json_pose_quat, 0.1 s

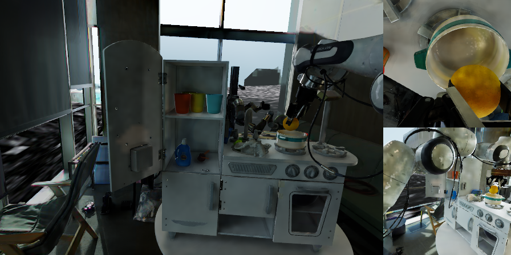R 698 -325 132, 31 8 -95, -22 98 1, 53. Camera 27 482 313, 88 -42 -22, -43 -90 3
{"arm": {"position": [0.698, -0.325, 0.132], "rotation": [0.158, -0.107, 0.981, 0.022], "gripper": 0.053}}

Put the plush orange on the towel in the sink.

{"arm": {"position": [0.721, -0.300, 0.150], "rotation": [0.175, -0.058, 0.983, 0.012], "gripper": 0.013}}
